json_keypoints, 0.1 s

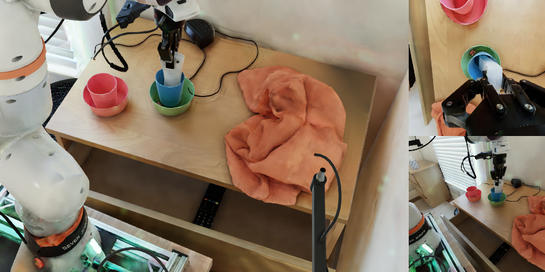R 499 -2 132, -12 -3 -99, 97 20 -13, 29. Camera -303 -469 1059, 54 25 -80, 42 -91 0
{"arm": {"points": [514.1, 1.9, 250.8, 475.5, -7.1, 134.9, 523.5, 2.6, 128.6]}}

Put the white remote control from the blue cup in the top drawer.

{"arm": {"points": [511.8, 3.9, 323.5, 487.8, -1.1, 205.6, 507.6, 3.0, 203.1]}}
